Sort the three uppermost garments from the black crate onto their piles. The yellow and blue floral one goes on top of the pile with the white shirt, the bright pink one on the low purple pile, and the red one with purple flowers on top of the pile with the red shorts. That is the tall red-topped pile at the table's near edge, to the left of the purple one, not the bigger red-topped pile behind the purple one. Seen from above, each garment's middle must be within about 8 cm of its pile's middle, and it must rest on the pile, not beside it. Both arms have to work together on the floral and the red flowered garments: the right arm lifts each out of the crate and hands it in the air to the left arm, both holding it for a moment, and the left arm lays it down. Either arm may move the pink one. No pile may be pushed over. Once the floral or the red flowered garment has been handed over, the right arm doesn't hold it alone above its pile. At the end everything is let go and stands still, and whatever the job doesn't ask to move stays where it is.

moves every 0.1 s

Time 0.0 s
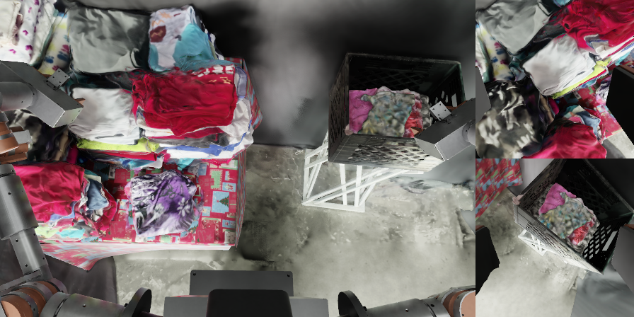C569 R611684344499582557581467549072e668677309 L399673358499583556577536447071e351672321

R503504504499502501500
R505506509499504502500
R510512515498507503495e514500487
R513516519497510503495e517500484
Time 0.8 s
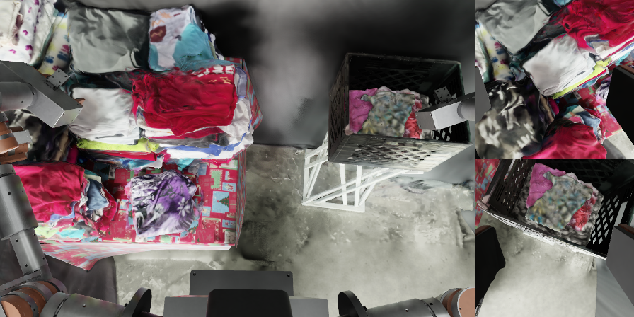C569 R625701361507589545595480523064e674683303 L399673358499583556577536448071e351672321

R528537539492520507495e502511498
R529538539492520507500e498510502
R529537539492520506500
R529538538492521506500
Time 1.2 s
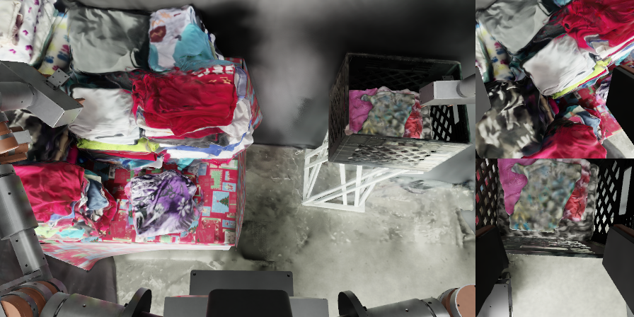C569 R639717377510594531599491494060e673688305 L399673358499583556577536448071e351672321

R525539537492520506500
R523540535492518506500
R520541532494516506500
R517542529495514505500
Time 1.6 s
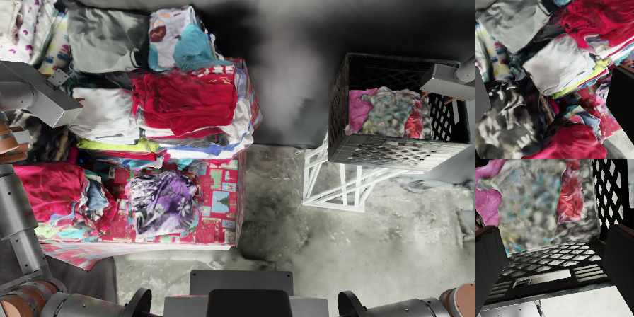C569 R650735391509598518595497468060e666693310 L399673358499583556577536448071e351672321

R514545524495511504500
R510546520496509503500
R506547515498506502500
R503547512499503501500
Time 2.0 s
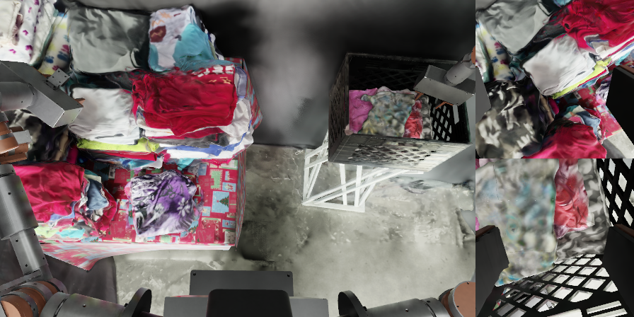C569 R655754399508599513590499457060e660699315 L399673358499583556577536448071e351672321

R502545508
R499543505
R499537503
R498532503
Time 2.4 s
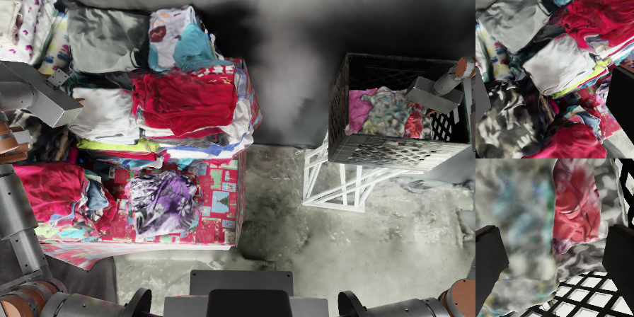C569 R656771401508599512590499456060e657705315 L399673358499583556577536448071e351672321

R498524503
R497519502
R498512502
R498507501
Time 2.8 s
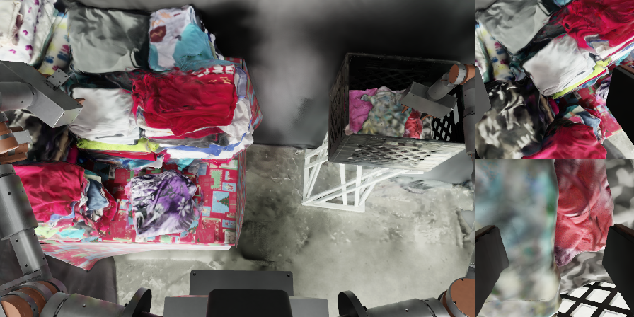C569 R656778401508599512590498456060e656708315 L399673358499583556577536448071e351672321

R498502502
R498500502
R498499502
R498499502
R498499502
R498499502
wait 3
R500501500
R500502500
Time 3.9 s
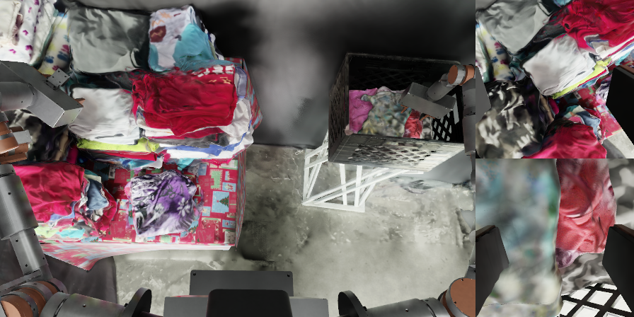C569 R656779401507599512590499456060e655708315 L399673358499583556577536448071e351672321

R500502500
R500503500
R500503500
R500503500
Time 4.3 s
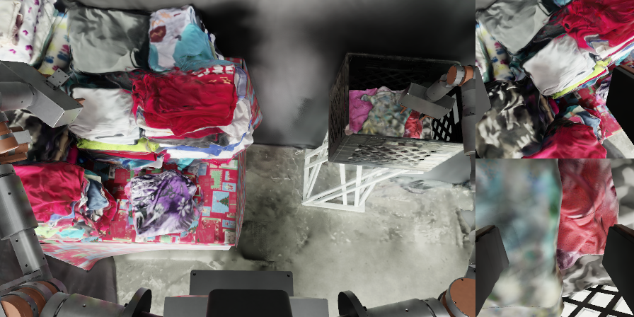C569 R656780401507599513590499456060e655709315 L399673358499583556577536448071e351672321

R500502500
R500502500
R500503500
R500503500
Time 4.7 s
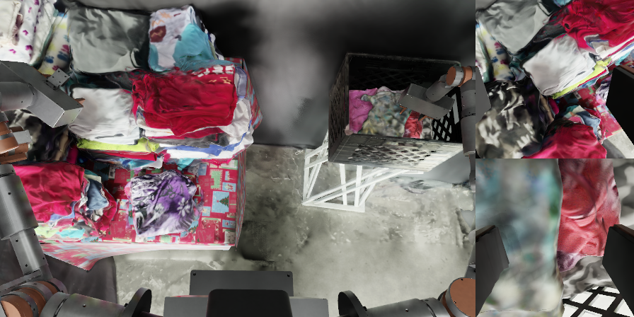C569 R656781401507599513590499456060e655709315 L399673358499583556577536448071e351672321

R500503500
hold
hold
R500502500
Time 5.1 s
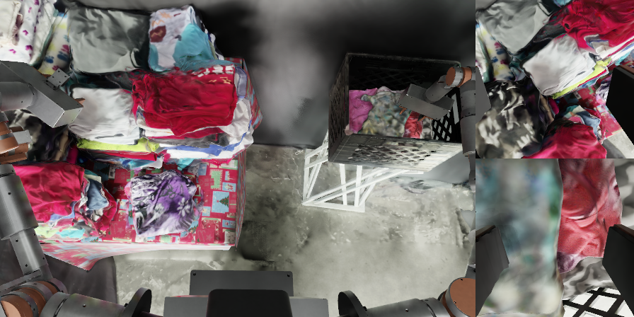C569 R656782401507599513590499456060e655709315 L399673358499583556577536448071e351672321

R500503500
R500503500
R500503500
R500503500
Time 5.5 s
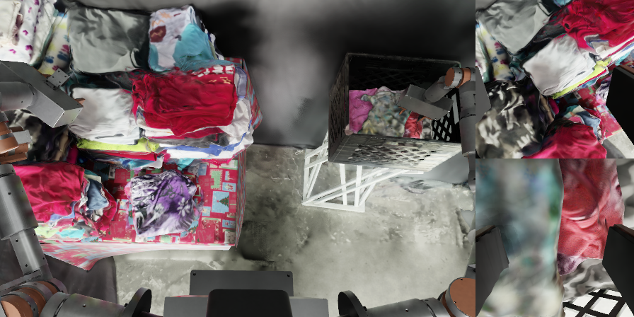C569 R656782401507599513590499456060e655710315 L399673358499583556577536448071e351672321

R500503500
R500503500
R500503500
R500500500
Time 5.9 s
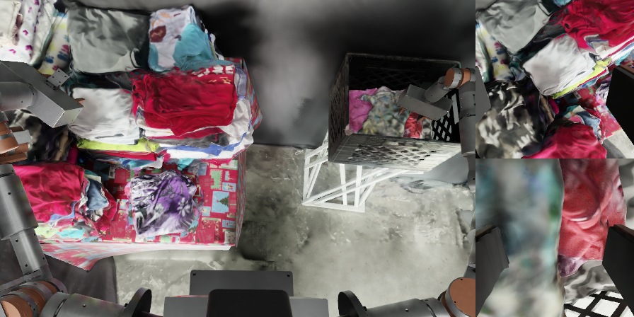C569 R656783402507599513590499456060e654710315 L399673358499583556577536448071e351672321

R500500500
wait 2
R500501500500500500460
R500500500500500500460
R500500500500500500478
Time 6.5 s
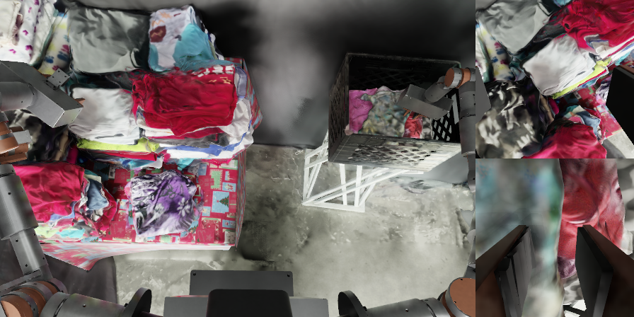C569 R656783402507599514590499457025e654710315 L399673358499583556577536448071e351672321

R500501500500500500492
hold
hold
hold
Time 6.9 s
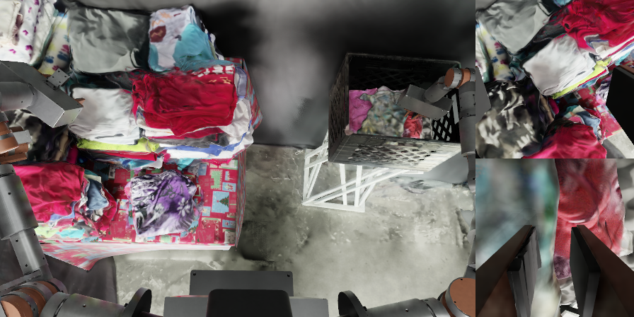C569 R656783402507599513590499456018e654710315 L399673358499583556577536448071e351672321

hold
R500501500
R500502500
hold
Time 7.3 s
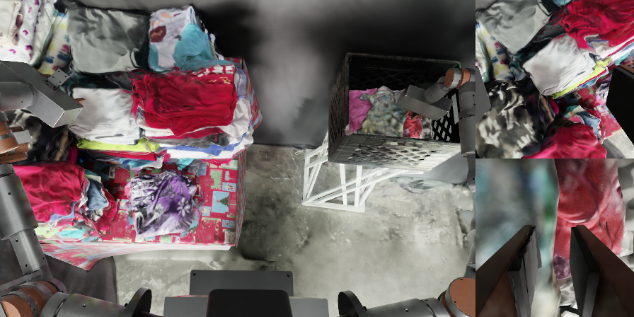C569 R656783402507599513590499456018e654710315 L399673358499583556577536448071e351672321

R500501500500500500481
R500500500500500500481
R500500500500500500490
R500501500500500500490
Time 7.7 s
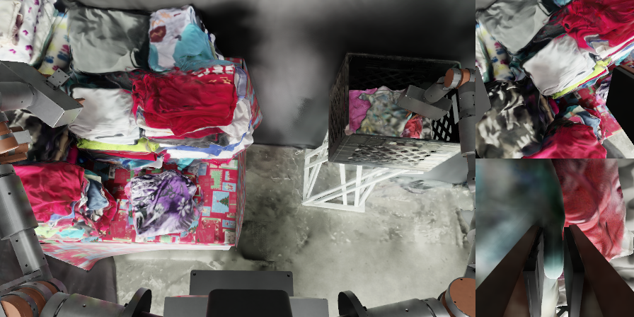C569 R656784402507599513590499456010e654710315 L399673358499583556577536448071e351672321

R500500500500500500490
hold
hold
hold
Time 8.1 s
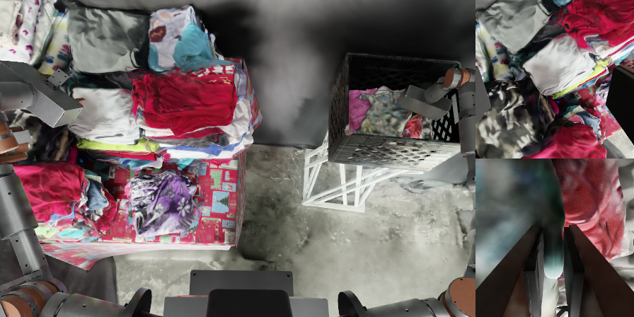C569 R656784402507599513590499456010e654710315 L399673358499583556577536448071e351671321

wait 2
R499496500
R499492499
R498485499501501500490 Le488490490
R497481499 Le484487487
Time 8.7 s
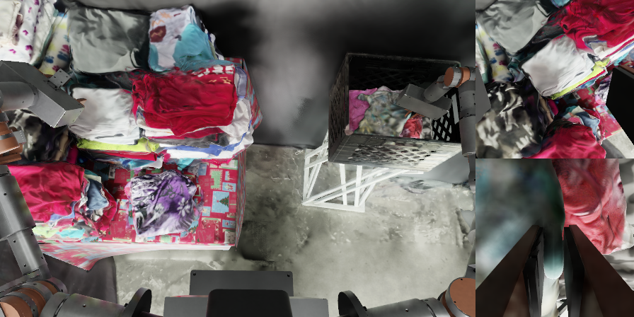C569 R654780401507599513590499456010e655709315 L399673358500583556577535447071e349670319

R496474499501502499490 L497499500
R494468500
R492459500501503500490 Le487489488
R490453500502504499490 Le485486486
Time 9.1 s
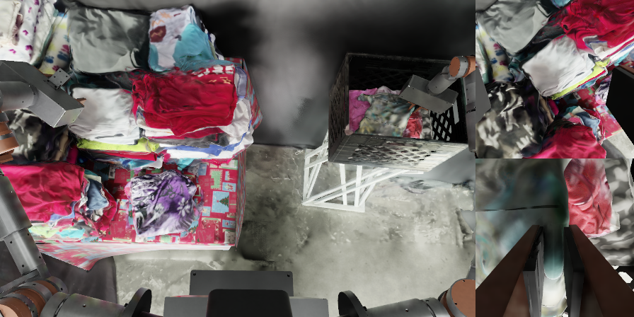C569 R650766400508599514588499452010e656704315 L399673358500583556577536447071e347667317

R487449500503503499490 L498500500
R485447500502503499490
R483445499502504499490
R482442499502504500490 Le490490489
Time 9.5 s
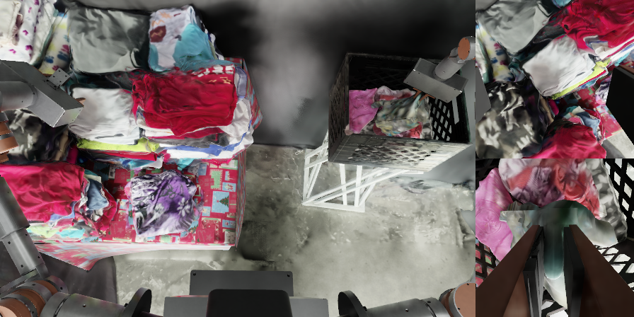C569 R645743399511598515585499447010e655695318 L399673358500583556577535447071e345666316

R480442497502504501490 Le490490489
R478442496501504501490 L498500499
R477443493500505501490
R476443491500505502490
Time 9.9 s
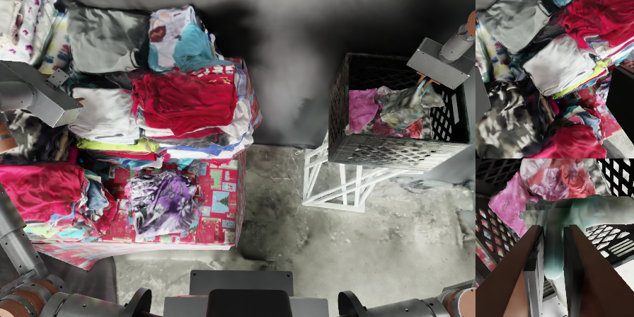C569 R637723397511598514581499442010e650685321 L399673358500583556577536448071e343664314

R474446487500505503490
R472448485499506503490 Le494493493
R469452482499506503490 Le494493493
R466456479499506504490
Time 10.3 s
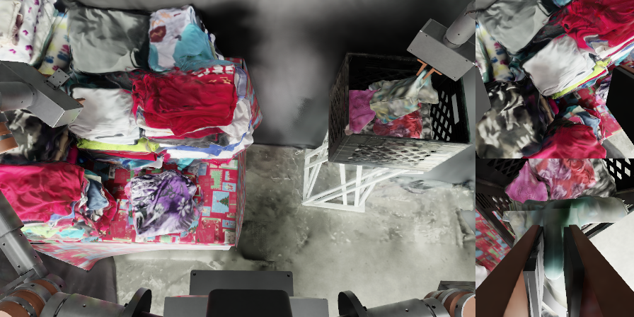C569 R624700389508599510574501433010e642673324 L399673358500583556577535447071e342662312

R463463476498506504490
R459468474498506504490
R456474472498506503490
R454479470498506503490e486488501
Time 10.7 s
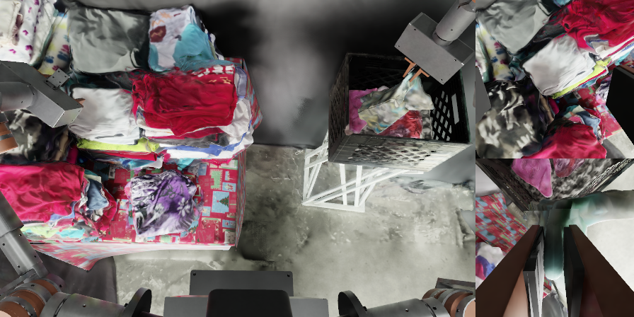C569 R606687377503600506567503425010e633668326 L399673357500583556577536447071e342662312

R452486469498506504490e487491501
R453488468498506503490
R451492467498505503490 L505500498499502500494e498495497
R449494467498505504490 L511500495498504499494e500494498
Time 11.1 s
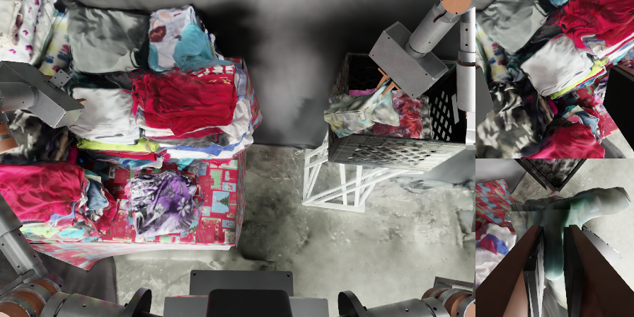C569 R584682364497600503558504419010e626666327 L400673357501584555576535446067e342661312

R450495467498505503490 L517499490498506498492
R450496467498505503490 L522499487497508498493
R449495468498505503490 L529499484496510498491
R449496469498505503490e473494500 L535500481495512497493
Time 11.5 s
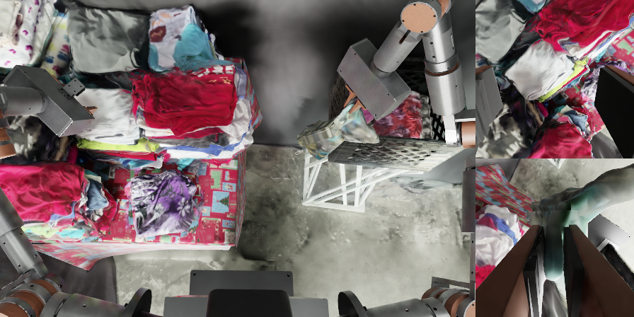C569 R563681350493600500550503414010e614665328 L411673350510586549569529434056e345659313

R448497470498505503490e473492498 L543499477494514496491
R448497471498505503490 L548499474493516496492
R446499473498505504490 L549499472493517496491
R445501474498506504490 L548499472493517496493
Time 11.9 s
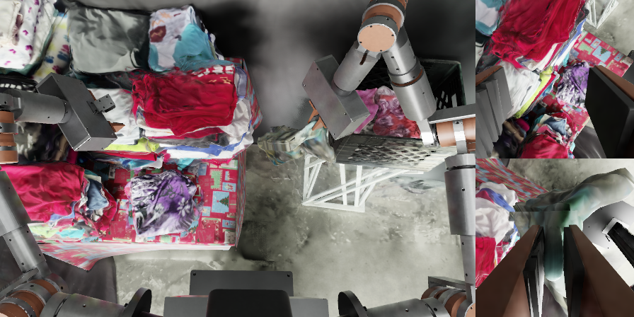C569 R540680339488599498541503409010e601663328 L431673339526590536553518417044e354656318

R444502477498506503490e471488492 L548499473493517496491
R443503479498505503490e473485490 L549499473493517496493
R445504482498506503490 L544499475494515496500
R443507484497506503490 L538500478495513497500
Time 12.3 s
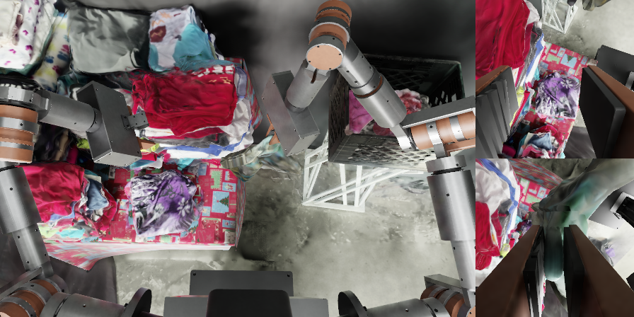C569 R515682331482598496533502406010e586660324 L451672328538590520533507406037e364655322

R442508486497506503490 L531500482495510497500
R441508487498506503490 L526500485496509498500
R448508489498505503490 L519500490497507499500
R454507490498504503490 L514500492498505499500
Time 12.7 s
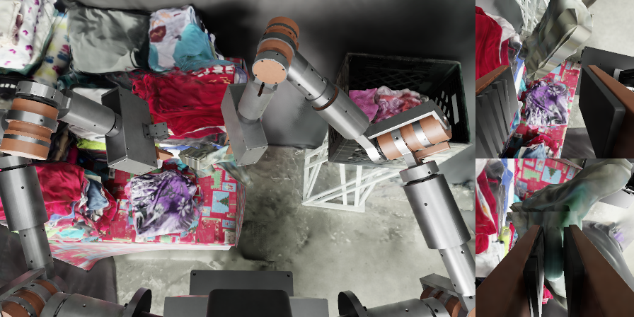C569 R492685326477597494524500403010e571660318 L460672322542590510521501402037e371655324

R462506493499504502490e476493485 L507500496
R469505494499503501490
R478503497499502501490
R483503497499502501490
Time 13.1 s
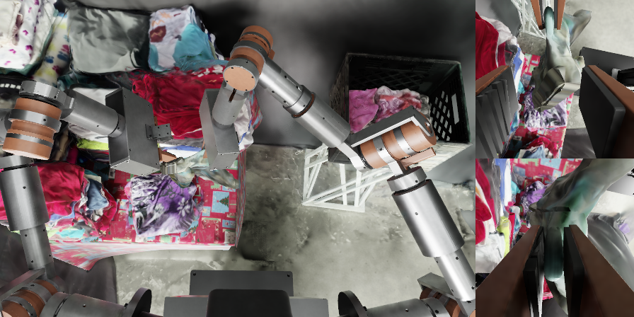C569 R480688325475597494520499402010e563658313 L462672322543590509520500402037e372655325

R492501498
R498500499
hold
hold
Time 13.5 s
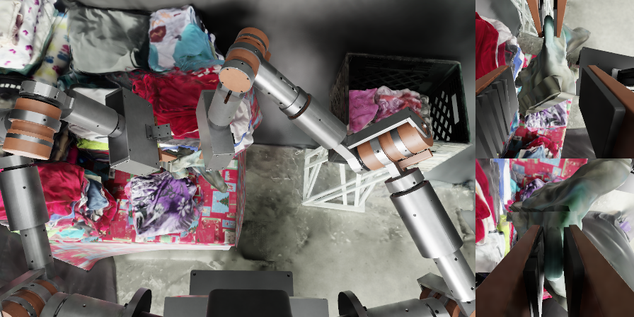C569 R479688325474596494519499402010e561658312 L462672322543590509520500402037e372655325

hold
hold
hold
L504508501
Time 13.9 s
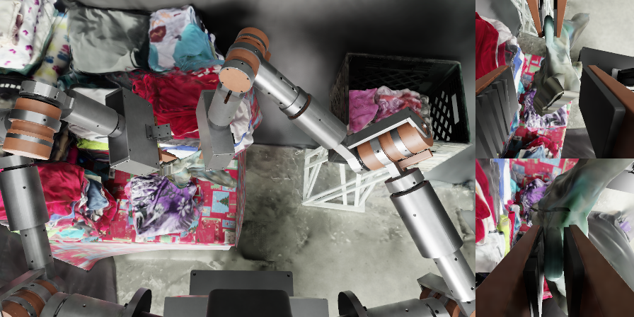C569 R479688325474596494519499402010e561658312 L462672322543590509520500402037e372656325

L508516501
L510519501
L510519502
L509518502
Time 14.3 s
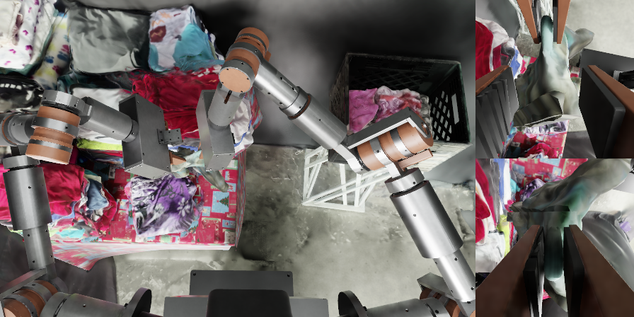C569 R479688325474596494519499402010e561658312 L466680322543590509520500402037e374659327

L508517501
L504509500499499500463
L501503500499499500463
L500500501500500500483
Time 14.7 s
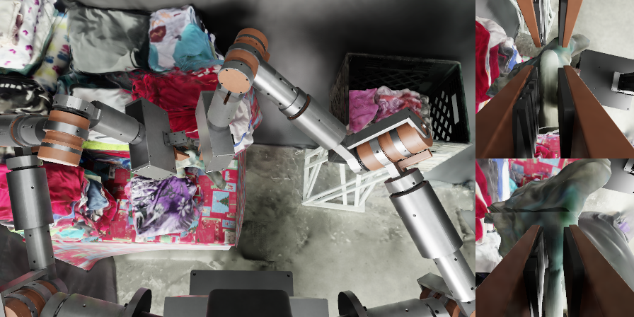C569 R479688324475597493520499402010e561658312 L467683323543590509521499402010e374661327

L500500500500500500490
L500500500500500500490
L500500500500500500490
hold
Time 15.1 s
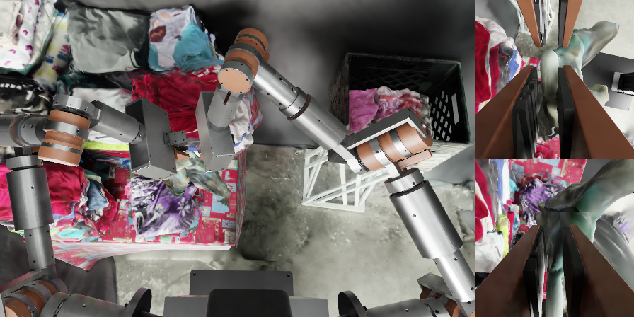C569 R479688324475597494520499402010e561658312 L467683323543590509521499402010e374661327

hold
hold
hold
hold
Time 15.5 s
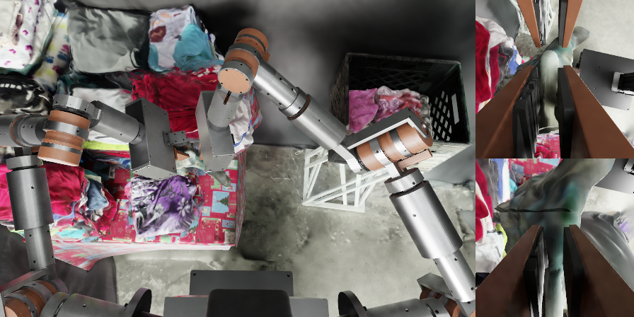C569 R479688324475597494520499402010e561658312 L467683323543590509521499402010e374661327

hold
hold
hold
hold
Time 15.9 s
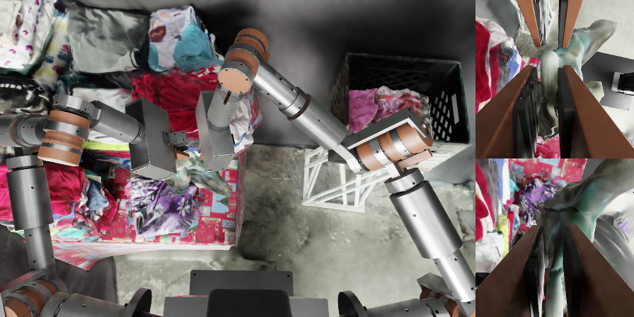C569 R479688324475597494520499402010e561658312 L467683323543590509521499402010e374661327

hold
hold
hold
hold
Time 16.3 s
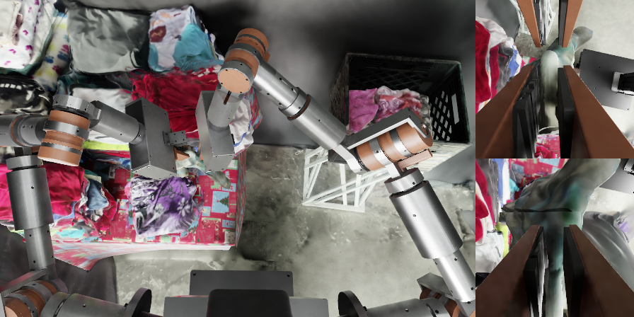C569 R479688324475597494520499402010e561658312 L467683323543590509521499402010e374661327

hold
hold
hold
hold
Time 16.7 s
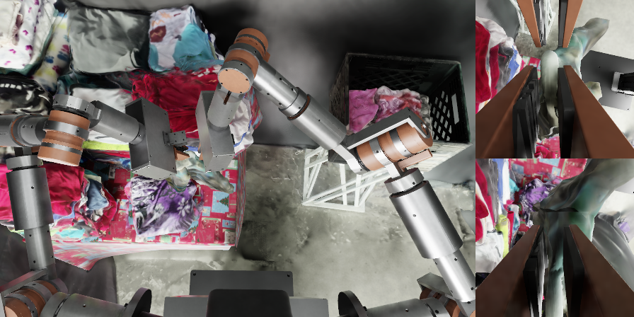C569 R479688324475597494520499402010e561658312 L467683323543590509521499402010e374661327

hold
hold
hold
hold
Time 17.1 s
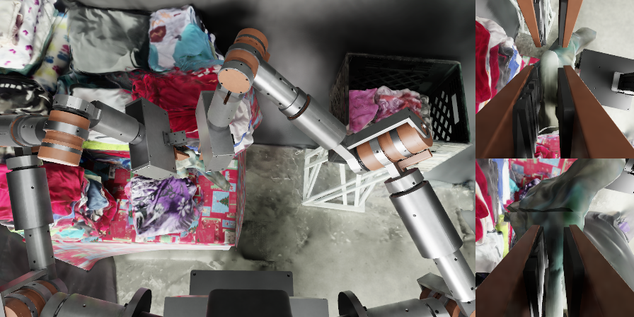C569 R479688324475597494520499402010e561658312 L467683323543590509521499402010e374661327

hold
hold
hold
hold
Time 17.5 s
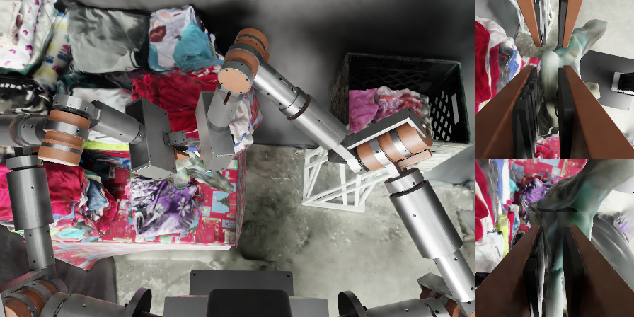C569 R479688324475597494520499402010e561658312 L467683323543590509521499402010e374661327

hold
hold
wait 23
R500500500500500500526
R500500500500500500526
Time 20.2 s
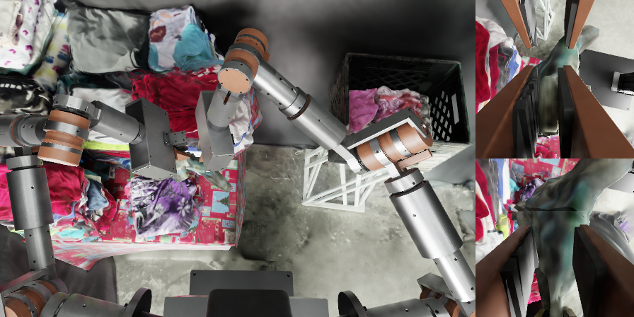C569 R478688324474596494519499402029e561658312 L468683323543590509521499402010e374661327

R500500500501499500513
hold
hold
hold
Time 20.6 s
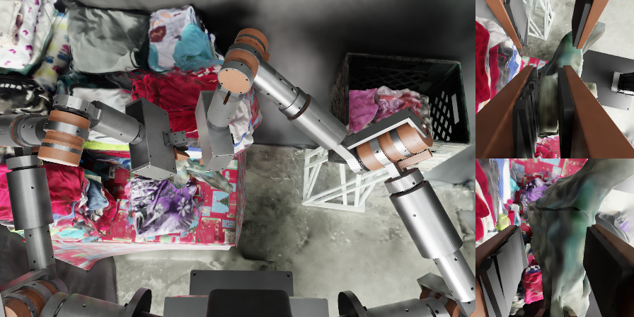C569 R478688324474596494520499402035e561658312 L468683323543590509521499402010e374661327

R506497502500501500513
R512495503500501499513
R520495506500502499505 L495497501501501500490
R525495508500503500500 L489495503501502500490
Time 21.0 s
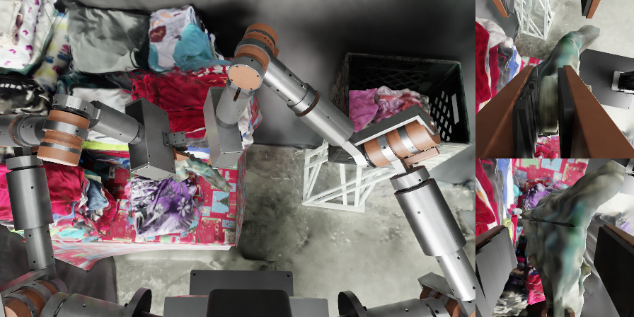C569 R484686326475597495517499402049e566658315 L467683323543590508519500402010e373661327

R535496512499503499500 L481491506502503501490
R542497515499504499500 L476488508503503501490
R550500518500505499500 L469484511504504501490
R557502520500505498500 L463483514505505501490
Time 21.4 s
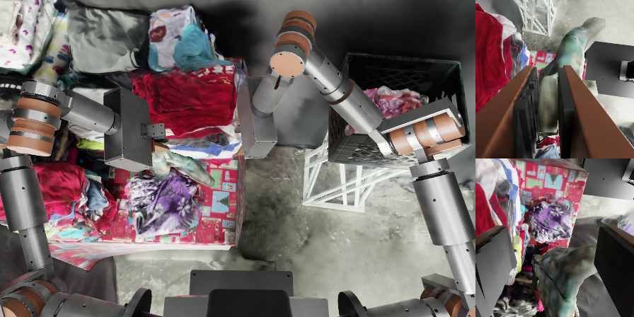C569 R503685332477597496511498401049e581661323 L455677327542590511513506401010e367661325

R559506522499506498500 L457481519505506501490
R559509523499506499500 L451480523506507501490
R559513524500506499500 L451482527506507501490
R559514524500506498500 L452485530506507501490
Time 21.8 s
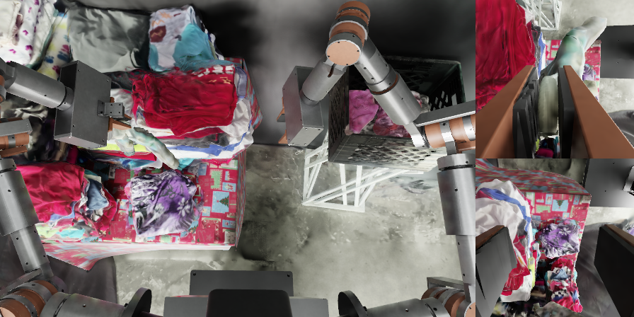C569 R528689341479598497503497400049e602667328 L435670338541590514501515401010e356663321

R558516524499505498500 L453489533506507501490
R557517524499505498500 L454492536506507501490
R556519525499506498500e552508498 L457496539506507501490
R556520525499506498500e551506495 L459499541506506501490
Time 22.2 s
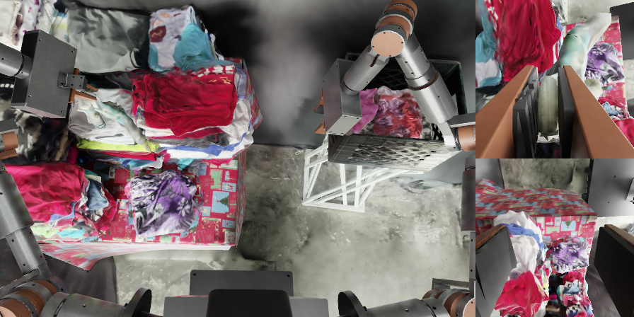C569 R552696350481598496495495400049e622671328 L415667354541589519488525404010e350665319

R557521526500506498500 L462504544506506501490
R555522526500506498500 L464508545506507501490
R555524526499506498500 L467514545506507502490
R554524526499506498500 L470518546506507502490
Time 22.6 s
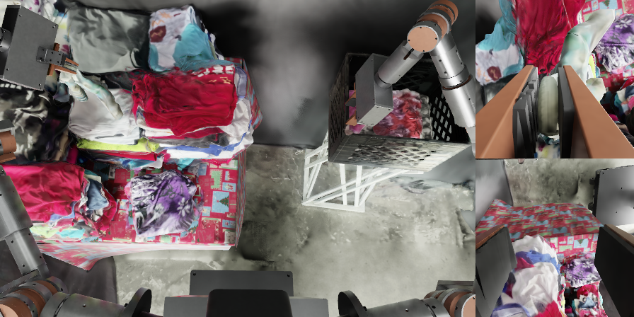C569 R575705361483599497488495401049e639676325 L401671374541588523476535409010e348668318

R554525526499506498505 L473523547506507502490
R553525526499506498505 L476526547506506502490
R553525526499506498500 L480526541505505501490
R553525525499506499500 L484525536504505501490
